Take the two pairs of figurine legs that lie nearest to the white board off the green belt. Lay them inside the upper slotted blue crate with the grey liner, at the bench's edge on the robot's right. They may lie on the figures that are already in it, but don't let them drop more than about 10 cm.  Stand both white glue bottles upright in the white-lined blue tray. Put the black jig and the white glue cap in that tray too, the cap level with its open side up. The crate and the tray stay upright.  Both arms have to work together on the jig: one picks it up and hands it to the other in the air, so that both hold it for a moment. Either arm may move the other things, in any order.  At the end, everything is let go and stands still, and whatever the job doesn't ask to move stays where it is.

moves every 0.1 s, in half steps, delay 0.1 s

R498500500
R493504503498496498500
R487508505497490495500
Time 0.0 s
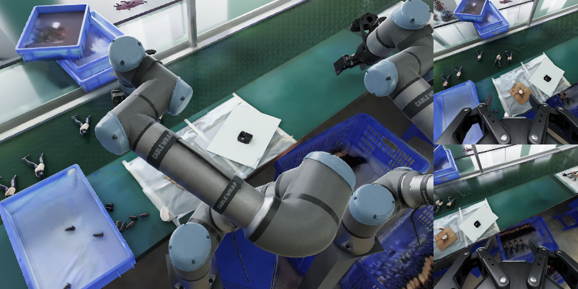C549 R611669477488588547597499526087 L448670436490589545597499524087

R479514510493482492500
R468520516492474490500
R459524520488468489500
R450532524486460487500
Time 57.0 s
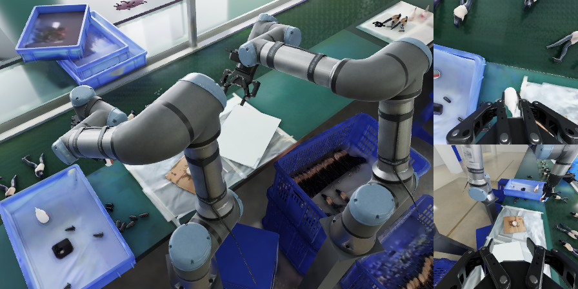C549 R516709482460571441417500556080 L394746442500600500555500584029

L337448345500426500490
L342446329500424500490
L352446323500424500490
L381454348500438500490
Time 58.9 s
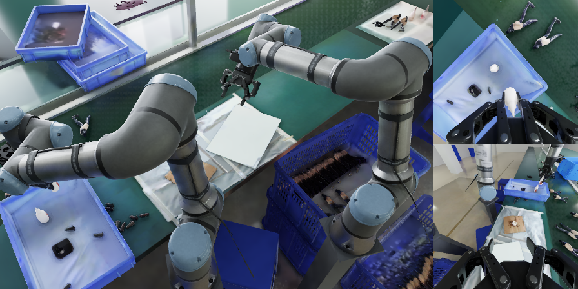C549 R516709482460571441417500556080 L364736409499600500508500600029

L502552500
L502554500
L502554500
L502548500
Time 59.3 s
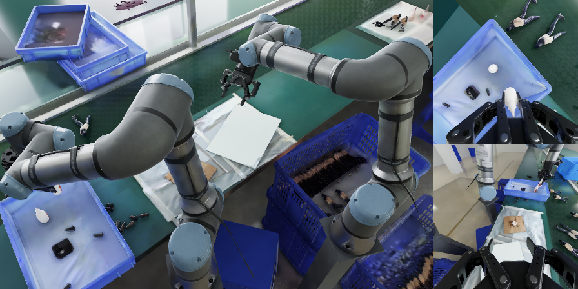C549 R516709482460571441417500556080 L364742409499600500508500600029

L502548500
L502550500
L502552500
L502554500
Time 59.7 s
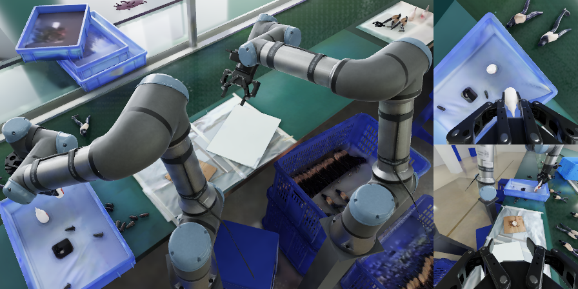C549 R516709482460571441417500556080 L364747409499600500508500600029

L502554500
L502550500
L502550500
L502550500
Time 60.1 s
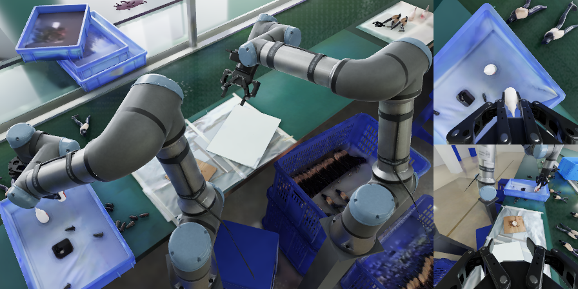C549 R516709482460571441417500556080 L364753410499600500508500600029

L502552500
L502554500
L502554500
L502550500
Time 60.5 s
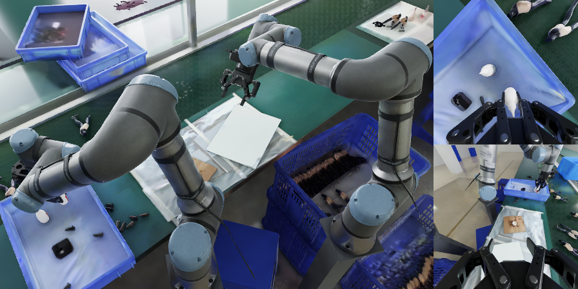C549 R516709482460571441417500556080 L364758410499600500508500600029

L502542500
L504532501
L504526501
L504520501
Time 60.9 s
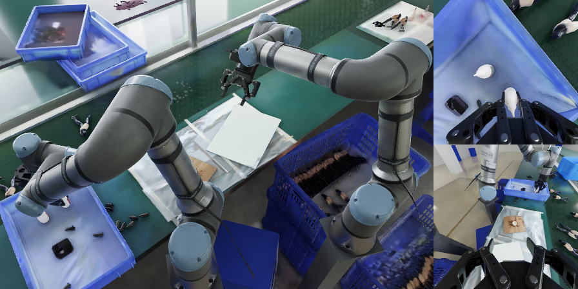C549 R516709482460571441417500556080 L364763410499600500508500600029

L502516500
L502514500
L502512500500500498522
L502510500500500498522
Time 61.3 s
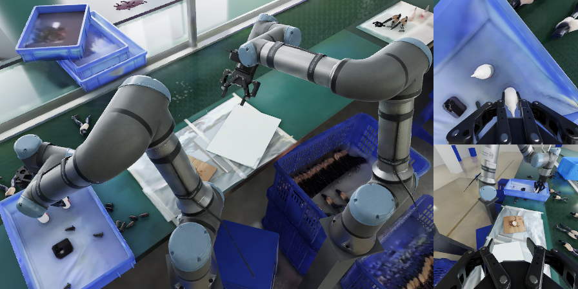C549 R516709482460571441417500556080 L364765410499600500508500600029

L502508500500500498522
L502506498500500498522
L502492498500498500516
L502480498
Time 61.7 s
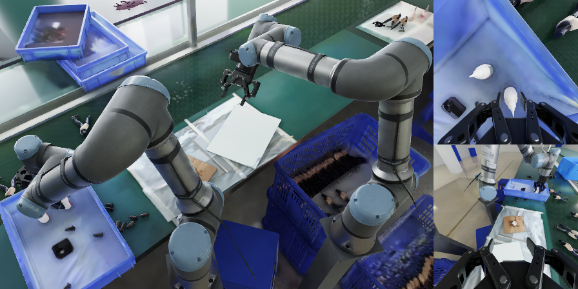C549 R516709482460571441417500556080 L364765410500600500508500600051

L502468500
L500456500
L500450500
L500448500
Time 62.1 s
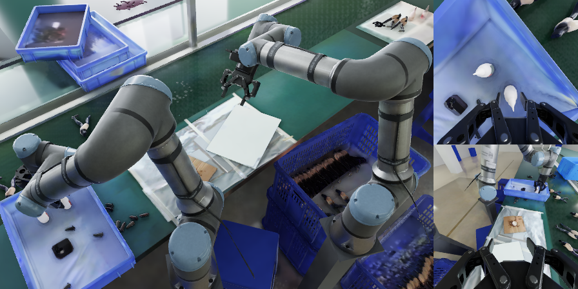C549 R516709482460571441417500556080 L364762409500600500508500600051

L500452500
L500452500500500500509
L498450500500500500509
L498450502500500500509
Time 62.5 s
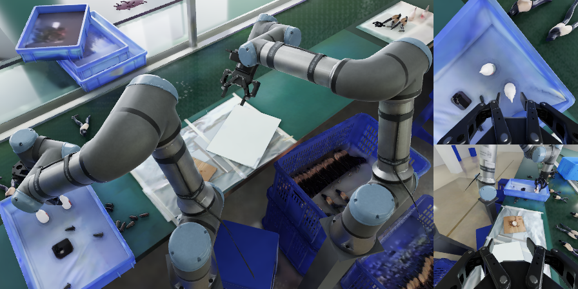C549 R516709482460571441417500556080 L364757409500600500508500600051

L498448502500500500509
L500448502
L500446500
L500450500
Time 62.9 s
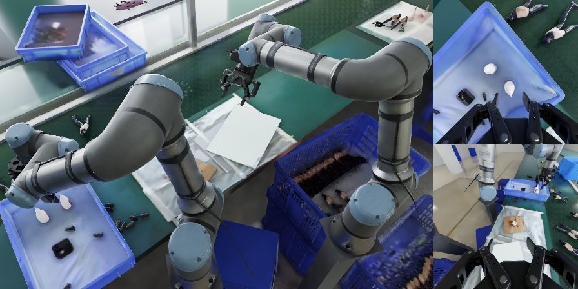C549 R516709482460571441417500556080 L364751409500600500508500600060

L500462500
L500474500
L500484500
L500490500
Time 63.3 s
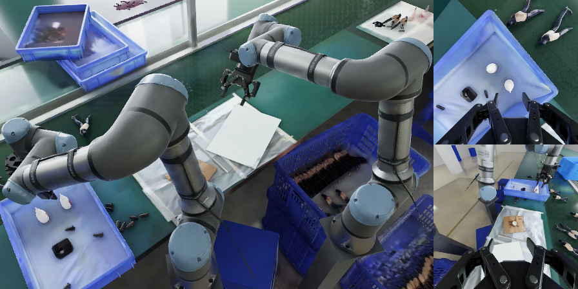C549 R516709482460571441417500556080 L364747409500600500508500600060

L500494500
L498498500
hold
hold
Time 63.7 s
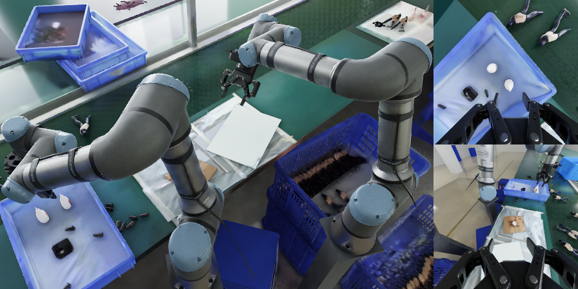C549 R516709482460571441417500556080 L364745409500600500508500600060

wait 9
L510502510500504500500
L536506540500516500500
L579510582500532500500
L633516626500552500500
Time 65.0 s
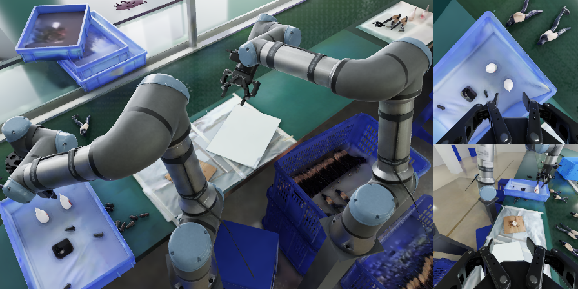C549 R516709482460571441417500556080 L365746411500600500510500600060

L688522663500570502500
L663518635500560502500
L704522646500572502500
L745528644500584500500
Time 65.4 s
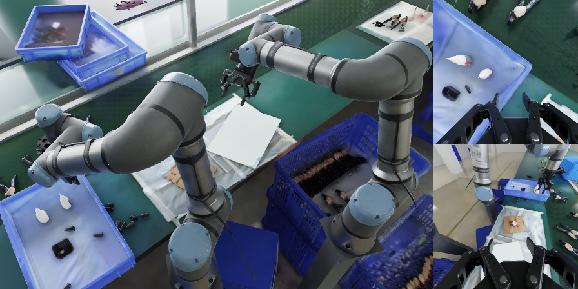C549 R516709482460571441417500556080 L383749428500600500533500594060

L705522613500568500500
L746528610500580500500
L685520574500560500500
L728524571500572500500
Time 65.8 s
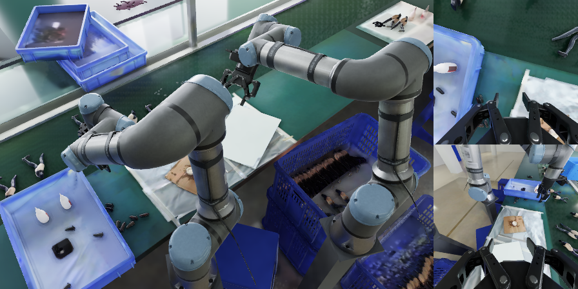C549 R516709482460571441417500556080 L410752443500600500560500580060

L762528558502582500500
L716522542502568500500
L738526526502576500500
L738528508502576500500
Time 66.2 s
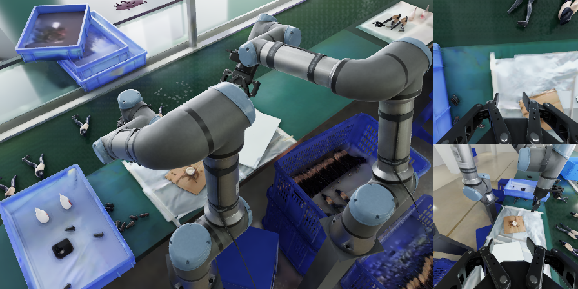C549 R516709482460571441417500556080 L437755450500600500582500558060

L734528495500576500500
L712526484500570500500
L663520482500554500500
L608512484500536500500
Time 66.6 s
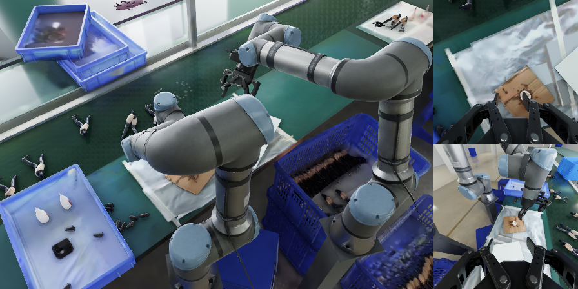C549 R516709482460571441417500556080 L465759451501600500595500531060

L562506489502522500500
L532502495502512500500
L515500497502506500500
L508498500
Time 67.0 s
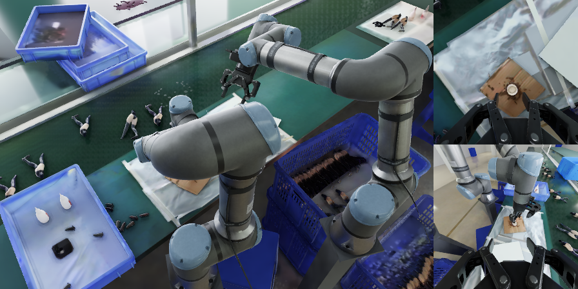C549 R516709482460571441417500556080 L475760449500600500598500519060

L504498501
hold
hold
hold
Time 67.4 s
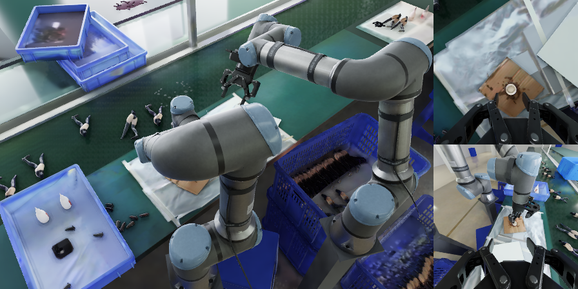C549 R516709482460571441417500556080 L475760449500600500598500518060

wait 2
L502520500
L510556502
L515574499
L515568499
L511548498
L507528497
